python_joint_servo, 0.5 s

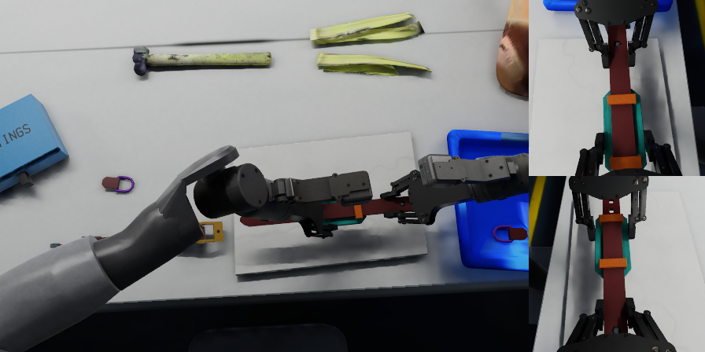R joints 70 59 -89 -70 44 -8 70, 434 -221 97, -3 75 -66, 100 4 0, 26. L joints -73 20 85 -83 -47 44 -35, 429 -116 99, 3 -61 -79, -100 -4 0, 48. Camera 279 3 850, 28 -2 -96, -6 -100 0
right.servo_j([1.218, 1.029, -1.552, -1.230, 0.761, -0.139, 1.220])
right.gripper.move(0.026)
left.servo_j([-1.266, 0.349, 1.476, -1.444, -0.822, 0.768, -0.616])
left.gripper.move(0.048)

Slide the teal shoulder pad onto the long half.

right.gripper.move(0.014)
left.servo_j([-1.270, 0.297, 1.475, -1.405, -0.823, 0.783, -0.608])
left.gripper.move(0.036)
